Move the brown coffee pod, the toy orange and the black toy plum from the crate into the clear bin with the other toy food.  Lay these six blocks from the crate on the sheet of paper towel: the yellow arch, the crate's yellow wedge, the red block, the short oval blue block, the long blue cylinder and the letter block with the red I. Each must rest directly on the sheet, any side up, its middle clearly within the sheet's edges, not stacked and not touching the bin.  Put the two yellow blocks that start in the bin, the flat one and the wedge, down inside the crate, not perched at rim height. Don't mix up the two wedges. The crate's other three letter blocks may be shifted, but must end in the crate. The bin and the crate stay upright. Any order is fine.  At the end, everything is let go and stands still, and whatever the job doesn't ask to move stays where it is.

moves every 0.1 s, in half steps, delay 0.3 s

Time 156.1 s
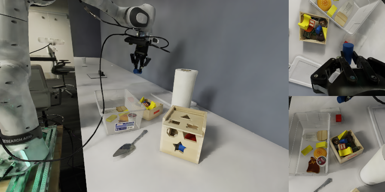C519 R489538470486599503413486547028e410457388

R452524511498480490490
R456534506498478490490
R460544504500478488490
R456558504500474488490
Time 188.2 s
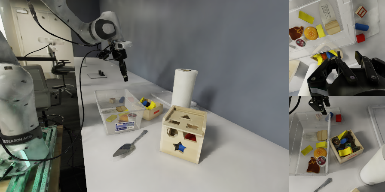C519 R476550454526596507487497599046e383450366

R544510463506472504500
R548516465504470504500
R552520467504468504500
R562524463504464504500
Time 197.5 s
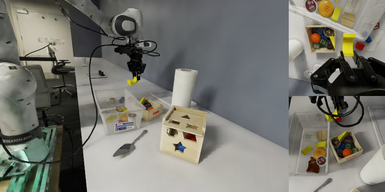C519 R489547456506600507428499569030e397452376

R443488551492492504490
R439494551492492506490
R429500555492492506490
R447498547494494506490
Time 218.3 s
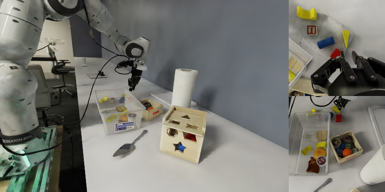C519 R481574489478597511544499590033e415465405

R547484451494502494509
R553480437492502492500
R541482450494502494500
R535484442494502494500
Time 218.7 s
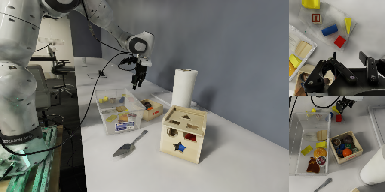C519 R489569481483598509546500589066e415464401

R531486434494502494500
R533488420494502492500
R525492438496500494500
R525494434496500492500
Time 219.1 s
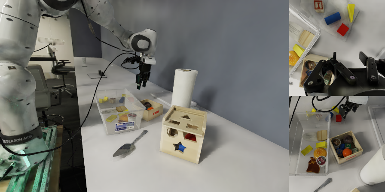C519 R497567473488599506548500588066e415463399

R525498430496500490500
R529500420496500488500
R523502438500498490500
R519506434500498490500
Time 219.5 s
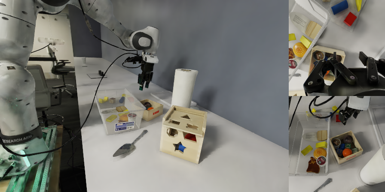C519 R501565462491600503550502587066e414461395

R519510430498498490500
R521514418498498488500
R517512438498496490500
R513518444500496492500
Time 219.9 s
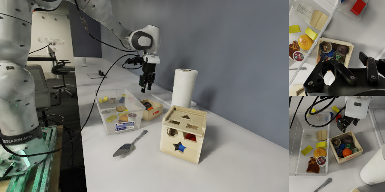C519 R505566451495600500552502585066e412459391

R511522452502494494500
R512526456502494496500
R514526458502494496500
R514522466502492496500
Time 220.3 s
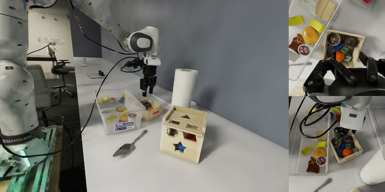C519 R507568441499600498553502584066e411457387

R514520478502492496500
R514518486502492498500
R514518494502494498500
R516518496502494498500
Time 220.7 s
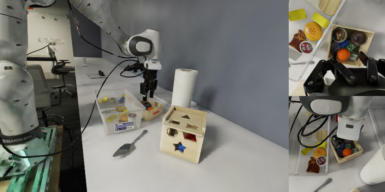C519 R507572434499600498554502584066e411457386

R518522498502494496500
R520524498502494498500
R520524500502494498500
R520518500502494498500
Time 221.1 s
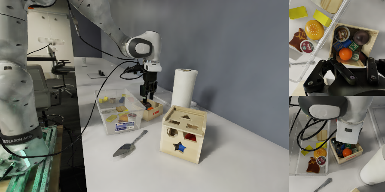C519 R507574433499600498553502585066e411457386

R520514504504494498500
R518510504504494498500
R518510506504494498500
R516510506504494498500
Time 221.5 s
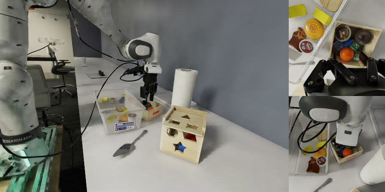C519 R508576432500600498553502585066e412457386

R512508506
R510506506
R506502506
R504500506
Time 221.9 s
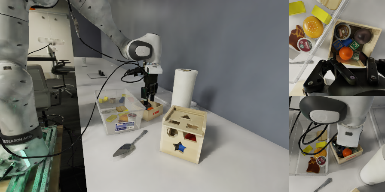C519 R509576432500600499552501586066e412457387

R504496506
R502496504
hold
hold
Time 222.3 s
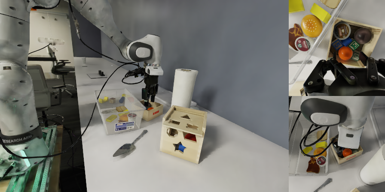C519 R510577432501600499551500586066e413458387

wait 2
R502506498
R504510498
R506512498
R508516498
R508516498
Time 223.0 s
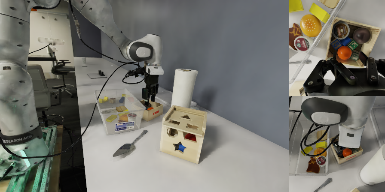C519 R510577432501600500551500586066e413458387

R508514500
R508514500
R510516500
R508514500
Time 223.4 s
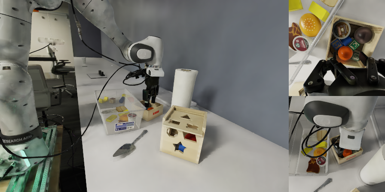C519 R511579432500600499551501586066e415459388

R508514500
R508516500
R508512500
R508514498
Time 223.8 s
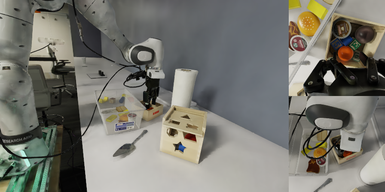C519 R511581432500600499551501586066e416459389

R510516498
R508514500
R508514500
R508516500
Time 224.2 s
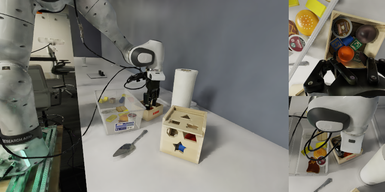C519 R512584431500600499551501586066e417460390

R508512500
R506510500
R506506500
R504504500
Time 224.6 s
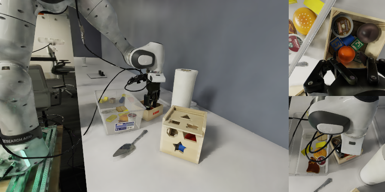C519 R513586431500600499551501586066e418461391

hold
hold
R502500500
hold
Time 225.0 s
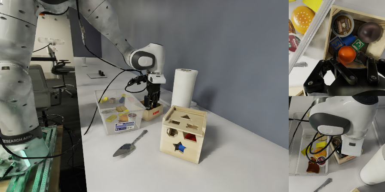C519 R513587431500600499551501586066e419461391

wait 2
R496500498
R494500498500500500460
R492500498500500500460
R492500498500500500460
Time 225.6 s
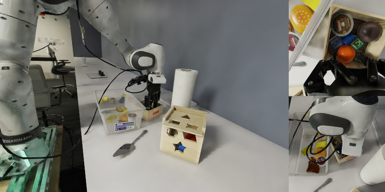C519 R514587431501600499551500586066e419461391

R490504494498500502460
R488506494498500502460
R488506494498500502460
R490506494498500502460
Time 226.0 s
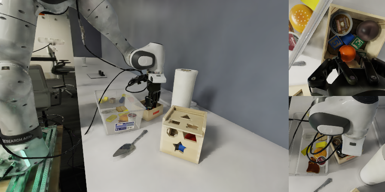C519 R514586431501600500551499586044e418461391

R490506494
R490506494
R490506494
R484488492
R478470488
R470432484496500504490
R464394482494502506490
R456356476490504510490
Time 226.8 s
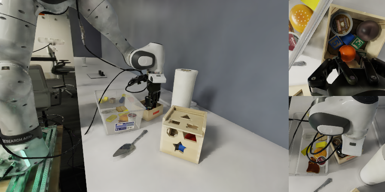C519 R514586431501600500551499586044e418461391

R450332471486506512490
R440328461482508514490
R433336453482508514490
R425376445482508512490
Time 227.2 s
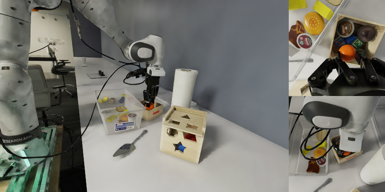C519 R510575429498600498550503587044e413458386

R421414439482508510490
R419442435482508510490
R435464449486508506490
R435488447486508506490
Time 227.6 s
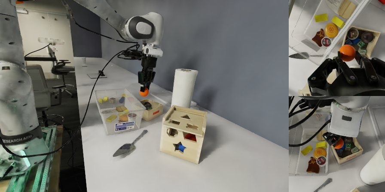C519 R501554423490599492550512586044e404453378

R431506443486508506490
R423520435486508508490
R435514445488508506490
R439522445488508506490
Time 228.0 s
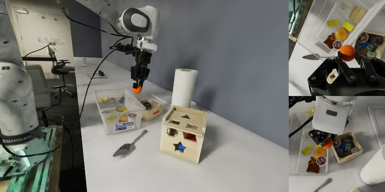C519 R492550417486598488550518585044e399452372

R441530443488508504490
R439542441486508506490
R453534451488506502490
R459540456488506502490
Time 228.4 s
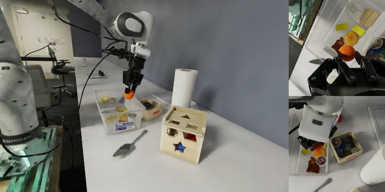C519 R483556410481597484550524583044e396451369

R462548458488506500490
R461558454488508500490
R470546462490508500490
R476548466492506498490
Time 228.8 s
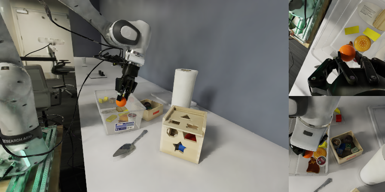C519 R475564404475595479549531582044e394451368

R484548470494506496490
R488548472494504494490
R490544474494504494490
R494536476494504494490
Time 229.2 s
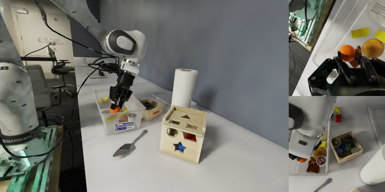C519 R469572399472593477549534580044e394451368

R500530482494506494490
R506522486494506494490
R510518488494506494490
R512516488494504496490
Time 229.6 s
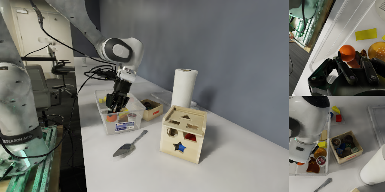C519 R465580397473593477549534580044e395451368

R514516488494504496490
R514518488496504496490
R514514488496504496490
R512508490496504496490
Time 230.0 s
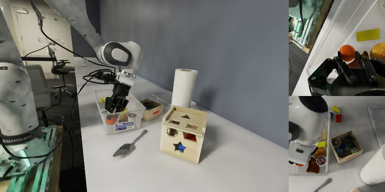C519 R465583397473593476549535580044e396451369

R512502490496504496490
R512498492496504496490
R512496492496504496490
R512496492496504496490
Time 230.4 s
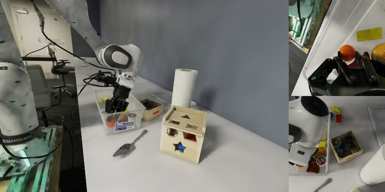C519 R465586396473593476549535580044e397451370

R512496492496504496490
R510496494
R506496498
R504496502
R502498504
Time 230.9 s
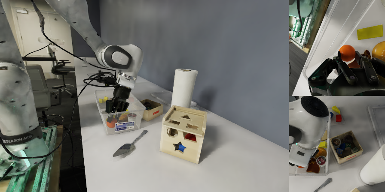C519 R466586395473593476551535579044e397451370

R500498504
hold
hold
hold
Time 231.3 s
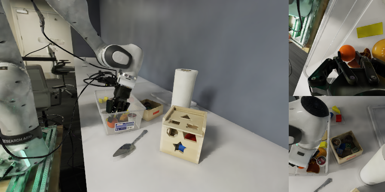C519 R467585395474593475552535578044e397451370

hold
hold
hold
R498500498500500500515
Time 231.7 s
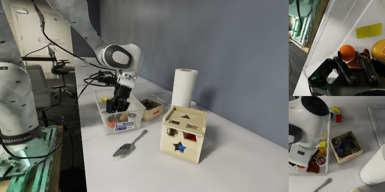C519 R467585395474593475551535578044e397451370

R498500498500500500515
R498500498500500500515
R498498500500500500509
R496474498
R492448498
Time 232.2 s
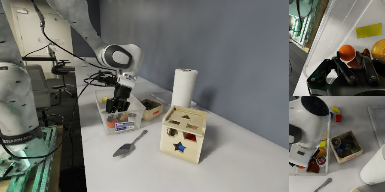C519 R467585395474593475551535578054e397451370

R502406506506490502500
R510372516512482502500
R536362540518470502500
R555366559522462504500
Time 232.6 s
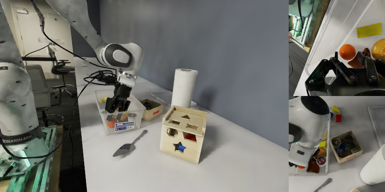C519 R467583395474593475551536578059e396451369

R563400569522462506500
R565434575520464508500
R565460575518466510500
R547482557512476510500
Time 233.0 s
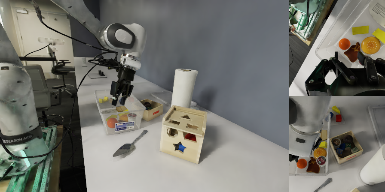C519 R473564400478595478542529586059e391451365

R551492559512476510500
R557498565512474510500
R565496573514472510500
R551498559512478510500
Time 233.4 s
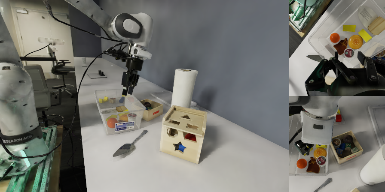C519 R482556409481597483529523593059e395451369

R553506561512476510500
R557512567514474510500
R563516575516472510500
R551514561514478508500
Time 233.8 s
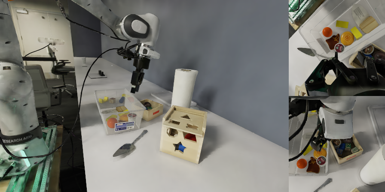C519 R490556417481597485518518597059e402452375

R549528563514476508500
R549538567514474508500
R553548575516470508500
R545540561514476506500
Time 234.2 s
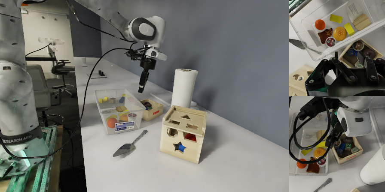C519 R498557425480597488508513599059e409455382

R533552550512484504500
R522558540510490502500
R514558534510494502500
R510554530510494502500
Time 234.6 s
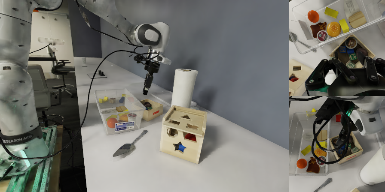C519 R502563432479597490497510599059e415459389

R510546526510494502500
R506538520508496500500
R502532516508496500500
R498528512510498500500
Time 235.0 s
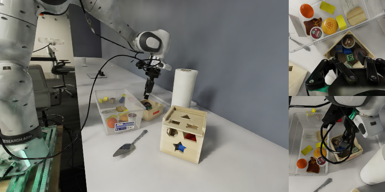C519 R503570436478597490494509599059e418461393

R494526510510498500500
R492528508510498500500
R490528508508498502500
R490524510508498502500
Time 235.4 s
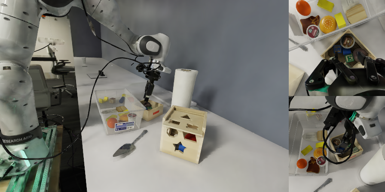C519 R504574437478597490494509599059e419463394

R494518510510498500500
R498514510510498500500
R498512510510498500500
R498510510510498500500
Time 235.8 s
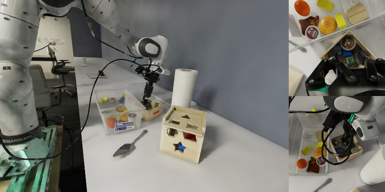C519 R502576436478597490494509599059e419463394

R498508510510498500500
R498506506508498502500
R498504502
hold
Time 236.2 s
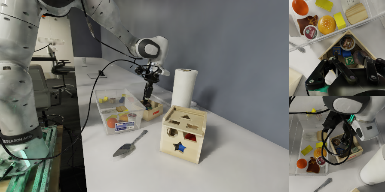C519 R502577437479597491494508599059e419463394

hold
hold
hold
hold
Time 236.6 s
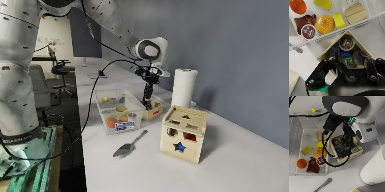C519 R502578438478597494493505600059e420463394

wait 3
R498504500502502498500
R498510500504502496500
R498510500
R492512498
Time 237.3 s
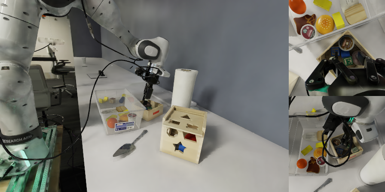C519 R502578438478597494493505600059e420463394

R490512498
R490512498
R488514500
R488514500
